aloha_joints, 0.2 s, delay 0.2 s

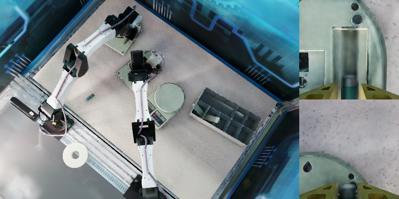R joints 44 156 146 -48 35 41, 520 58 64, 71 -11 -69, -13 -99 1, 13. L joints -3 147 135 -55 -3 -8, 585 279 48, 39 4 -92, 9 -100 -1, 18. Camera 138 -195 1281, 17 13 -98, 62 -79 0
[-0.059, 2.568, 2.351, -0.964, -0.059, -0.139, 0.19, 0.762, 2.724, 2.552, -0.831, 0.613, 0.708, 0.14]

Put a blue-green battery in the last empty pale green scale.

[-0.058, 2.570, 2.390, -0.976, -0.054, -0.132, 0.18, 0.766, 2.740, 2.537, -0.809, 0.627, 0.715, 0.00]
